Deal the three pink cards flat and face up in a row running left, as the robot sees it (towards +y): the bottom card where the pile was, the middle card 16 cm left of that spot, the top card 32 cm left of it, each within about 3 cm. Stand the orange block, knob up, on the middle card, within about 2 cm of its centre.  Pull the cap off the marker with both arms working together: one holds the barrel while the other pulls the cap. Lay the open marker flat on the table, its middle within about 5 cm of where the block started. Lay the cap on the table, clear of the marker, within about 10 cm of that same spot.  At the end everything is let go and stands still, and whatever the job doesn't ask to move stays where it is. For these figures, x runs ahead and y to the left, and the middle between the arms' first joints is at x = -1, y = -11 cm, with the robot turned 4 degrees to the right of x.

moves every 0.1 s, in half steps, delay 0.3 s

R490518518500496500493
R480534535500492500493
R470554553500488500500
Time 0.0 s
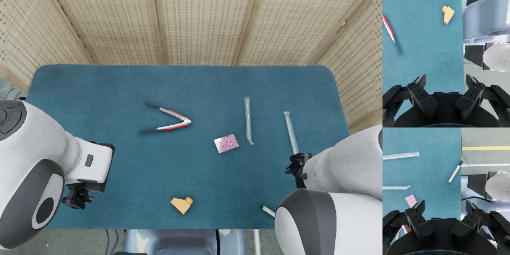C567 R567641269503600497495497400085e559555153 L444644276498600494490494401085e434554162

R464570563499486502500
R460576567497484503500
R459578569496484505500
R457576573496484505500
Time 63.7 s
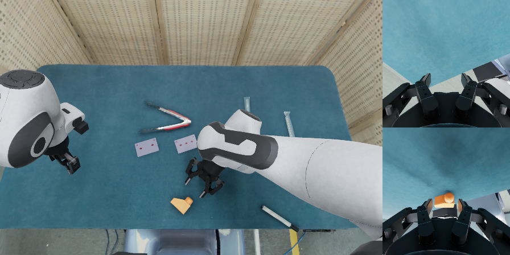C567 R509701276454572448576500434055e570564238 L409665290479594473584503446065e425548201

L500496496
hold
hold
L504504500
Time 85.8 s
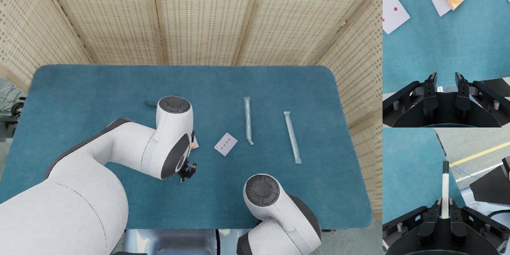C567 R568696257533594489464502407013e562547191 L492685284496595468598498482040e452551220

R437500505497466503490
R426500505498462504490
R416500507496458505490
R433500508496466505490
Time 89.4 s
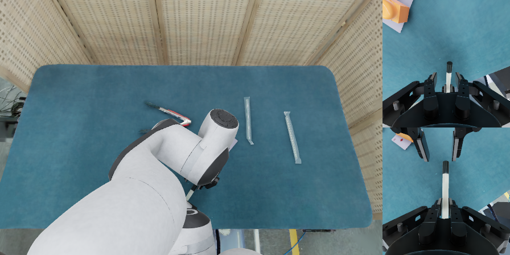C567 R498702261520593530583500444013e544551209 L508693281482594470584499446040e465557225

R480526502 L510524511
R480522502 L509518510
R480520502 L509516510505504498500
R481520503 L509514510505504498500
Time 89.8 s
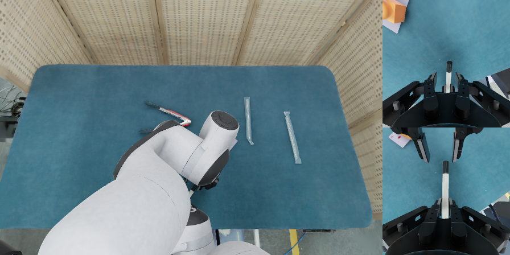C567 R498704261521593530583500444013e543552211 L508695280480593469584499445040e466558226

R484518502 L508514508
R491514500 L505510504
R496508500 L500506504
L498500504
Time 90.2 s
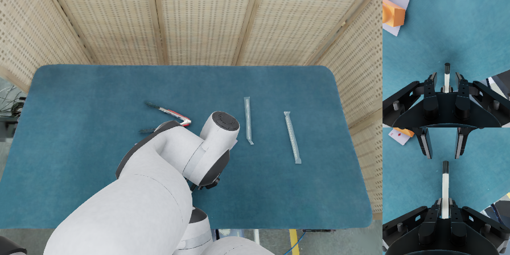C567 R496705262520594529583500444013e542553213 L509696281481594471583499444040e467558227

L497498503
R502496501 L497496503
R502496501
R502496501
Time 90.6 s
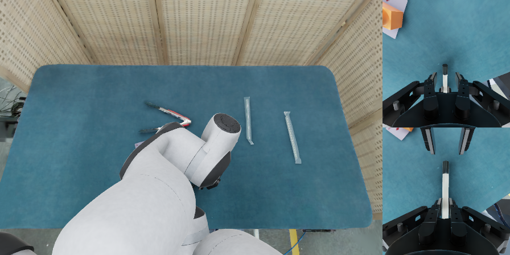C567 R495707261519594527583499444013e541554215 L509697281481594472583500443040e468559227

R502496501
R502496501
R503496499
R501496498
R501496498
R501496498 L496516494
R501496498 L494530493
R501496498 L493540490
R501496498 L493546490
R503496499 L496542489
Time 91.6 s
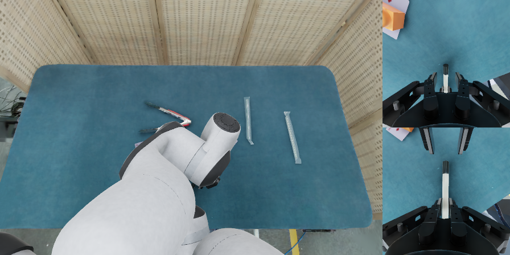C567 R495707262519594527583500444013e541554215 L509697282481594472582500443040e468559227

R503498497 L498538490
R503500497 L501530492
R503500497 L502526490
L503526488
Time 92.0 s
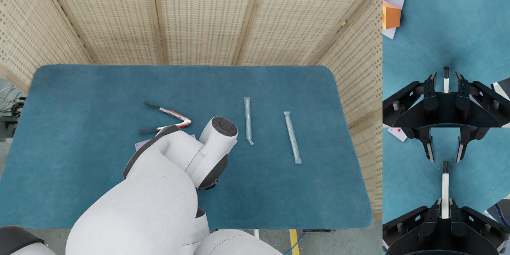C567 R495707262519594528583500444013e541554215 L507702281479594472582501443040e470561229

L503526488
L504524486
L505518489
L505514489
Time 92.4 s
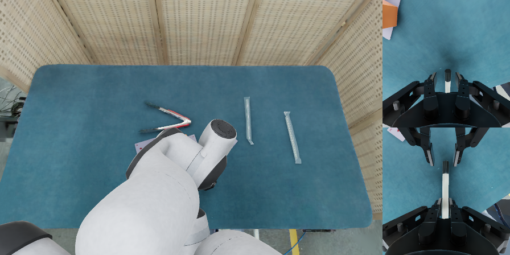C567 R495707262519594528583500444013e541554215 L507705281479594472582502443040e471562230

L507510490
L507510490
L507510490
L506508492
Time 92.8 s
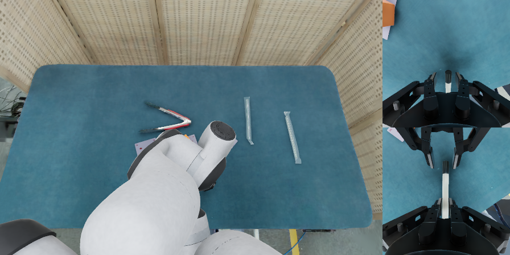C567 R495707262519594528583500444013e541554215 L506706281479594472582502443040e471562230

L503506493
L501504498
hold
hold
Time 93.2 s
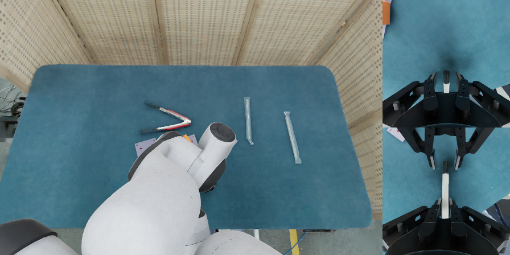C567 R495707262519594528583500444013e541554215 L507707280480594472582501443040e472562230

hold
hold
hold
hold
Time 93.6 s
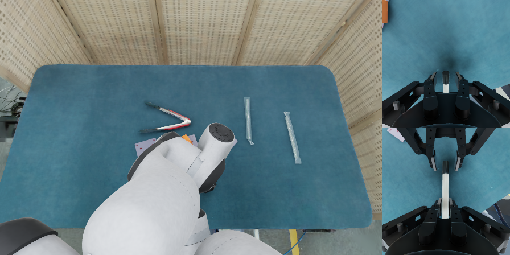C567 R495707262519594528583500444013e541554215 L507708280481594472583500444040e472562230

hold
L502498501500502500460
L502498501500502500460
L502498501500500500463
L501498503500500500473
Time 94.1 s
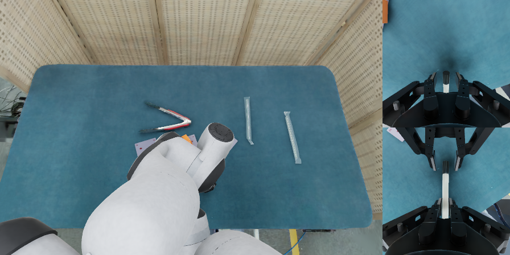C567 R495707262519594528583500444013e541554215 L507708280481594472583500444038e471562230

L499498502500500500482
L499498502500500500485
L499498502500500500485
L499498502500500500485
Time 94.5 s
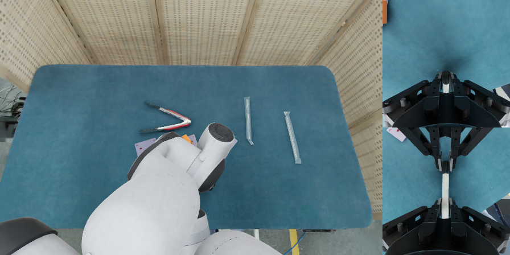C567 R495707262519594528582500443013e541554215 L507708280481594472582500443015e471562230

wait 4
L502500505
L505500509
R498500499 L512500518
R497500497 L518500528
R496502494 L524502535
R492502492 L527502542
R495504491 L528504541
R498504495e497502501 L518504523e514520523
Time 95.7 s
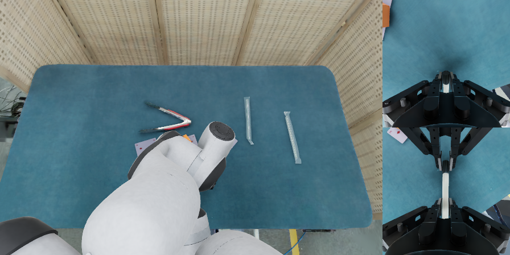C567 R496706262520594528583500444013e542554215 L508707280481594472582500443015e471562230

R500504496 L517506521496500505490
R501506498 L487508505494500504490
R504508502 L460508496495500507490
R503508503 L459506489495500507490
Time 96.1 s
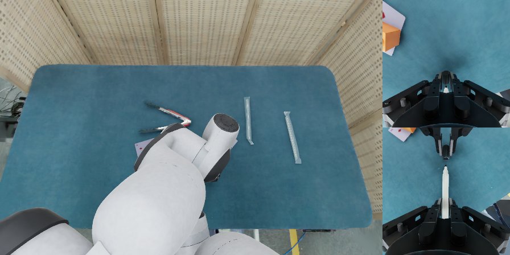C567 R495706261519594528583500444013e541554214 L512707287483595474582500443015e473565233

R501508503 L450504485496500505490
R499508502 L447502481
R500508500 L445498480
R500508500 L455494483
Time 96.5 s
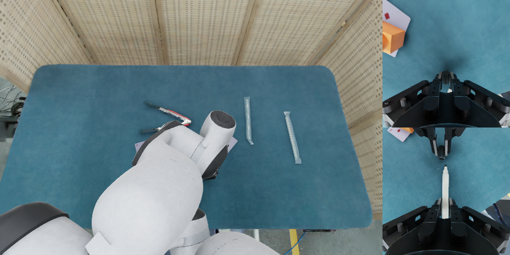C567 R496706262519594528583500444013e541554214 L510708289483595472583499444015e473565235

R500508500 L460492482
R498508499 L465490485
R497506501 L465492485
R496504500 L464492487
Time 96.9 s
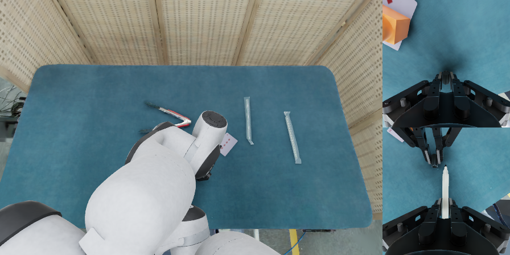C567 R496706262519594528583499444013e542554214 L505709288482594470583498445015e471565235

R497502503 L464492488
R497500503 L465492489
R497500503 L467494490
R497500503 L474494491
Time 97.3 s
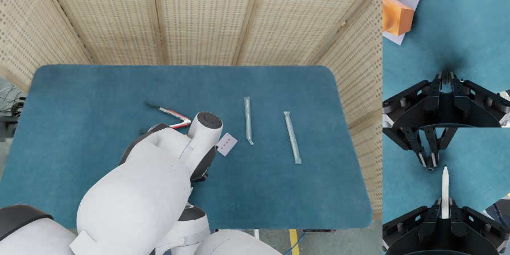C567 R496707261519594527583499444013e541554215 L501709287482594470584498445015e470564234

R497500503 L478494490
R497500503 L482494490
L484494491
L486494492
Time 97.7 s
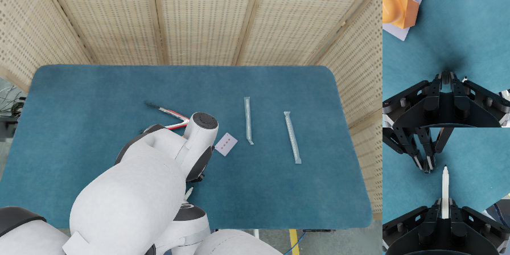C567 R496707261519594528583500444013e541554215 L499709286482594470584498445015e469563234

L486494492
L488494493
L492494494
L497496497
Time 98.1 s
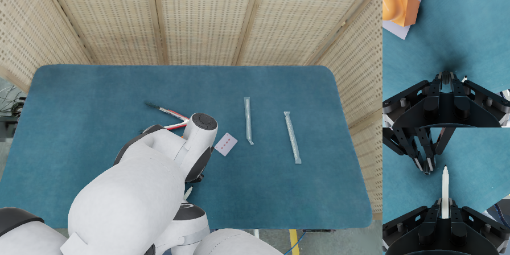C567 R495707262519594528583500444013e541554215 L498708286482594470583498444015e468563234

hold
hold
hold
hold
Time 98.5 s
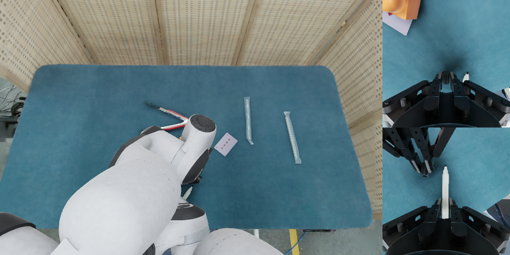C567 R495707262519594527583500444013e541554215 L496707285481594471582499443015e467562233

hold
hold
L499504502
L499504502
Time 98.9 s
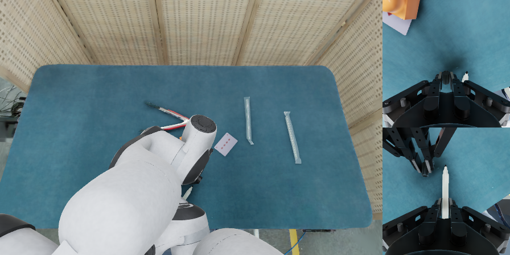C567 R495707262519594527583500444013e541554215 L497707285481594471582499443015e467561232

L499504502
hold
R502506501 L501510503
R502514501 L501518503
R500514500 L501518503
R500512500 L502516501
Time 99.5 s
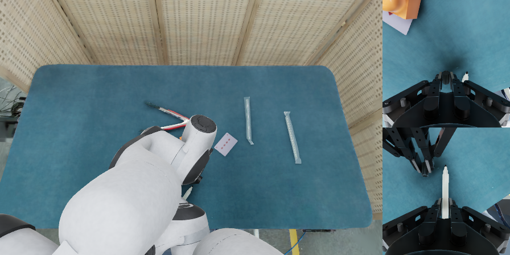C567 R495707262519594528583500444013e541554216 L497707285481594472583500444015e468561232

R500508500500500500519 L502510501500500500517
R499504502500500500519 L504506502500500500517
R499500502500500500518 L504502502500500500517
R499498502500500500509 L504500502500500500509
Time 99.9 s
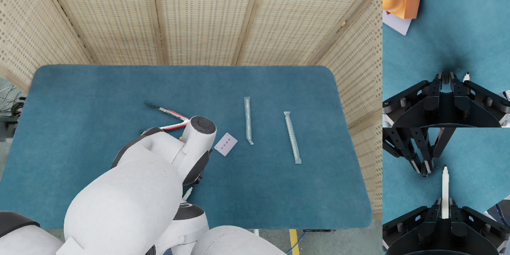C567 R496709261519594528583500444013e540555217 L496709285481594472583500444015e468562233

R497466501 L506468507
R495436502 L510438511
R493406501 L511406516
R495382502 L511384514
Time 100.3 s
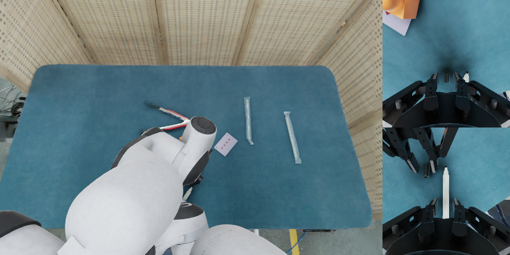C567 R495709262519594528583500444032e540555216 L496709285481594472583500444032e468562233

R506404501503496497500 L506404507
R518434493503496497500 L500434500
R525468487 L495464491
R527486483 L492482488494500504500
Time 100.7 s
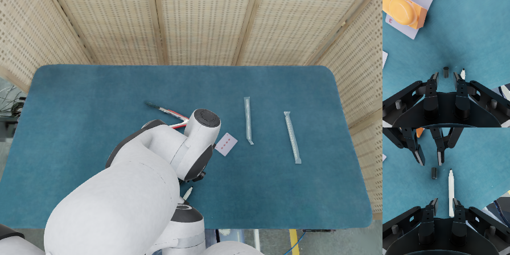C567 R491699263518595527582500443032e543552210 L499700288481595473583501444032e466559230

R524492484 L495490491
R519492486 L497494497
R515490491 L502494501
R511490496 L501494503
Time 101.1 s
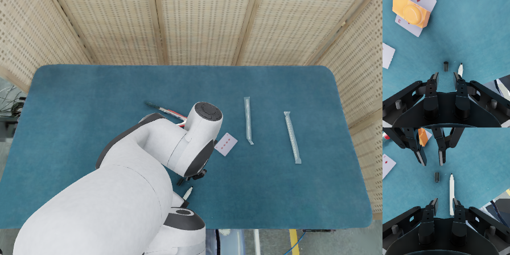C567 R492694263518594528582501443032e546550204 L498694288481594472583500444032e463557228

R506492501 L501496503
R505496502
hold
hold
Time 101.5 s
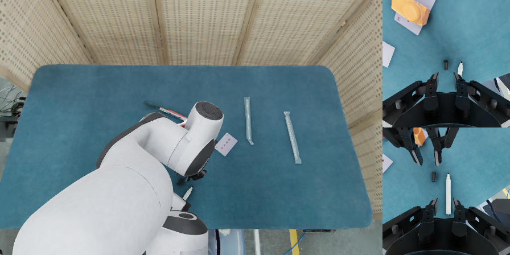C567 R493693262519594528583500444032e547549201 L498694288480594471583500444032e463557227

R497504501
R496504500
R496504500
R496504500
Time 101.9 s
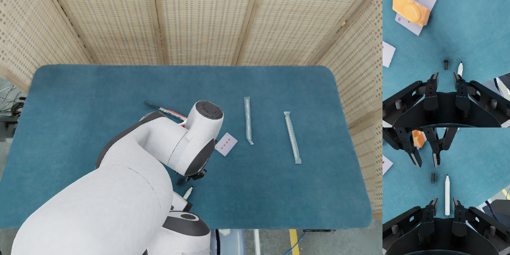C567 R494693262519594528583500444032e547549200 L498693288480594472583500444032e463557227

R496504500
R496504500
R496504500
R496504500
R496504500
R497504501
R495502502
R495502502
R497500503
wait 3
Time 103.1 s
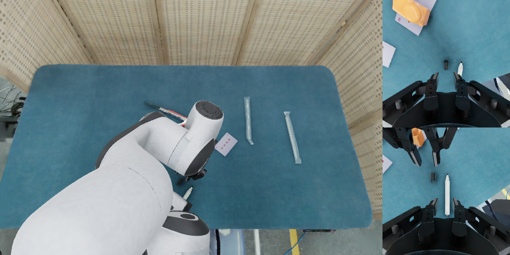C567 R494693262519594528583500444032e547549201 L498693288480594472583500444032e463557227

hold
hold
hold
hold
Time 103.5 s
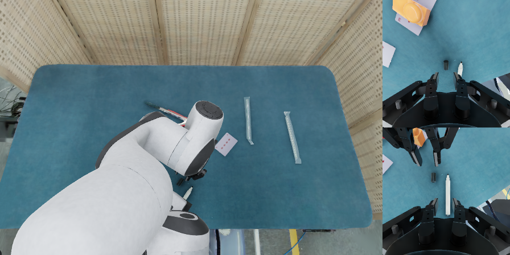C567 R494693262519594528583500444032e547549201 L498693288480594472583500444032e463557227

done
